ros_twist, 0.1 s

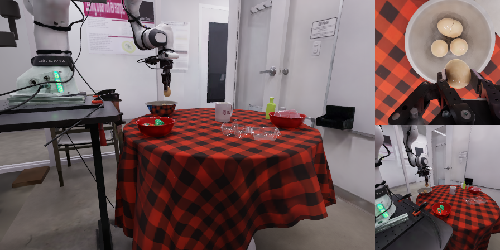R 519 218 157, 0 1 -100, 54 84 1, 42. Camera 128 -961 248, 39 89 -24, 91 -41 0

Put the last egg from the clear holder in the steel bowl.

twist: {linear: {x: -0.001, y: -0.002, z: 0.003}, angular: {x: 0.00, y: 0.00, z: 0.00}}
gripper: {position: 0.002}
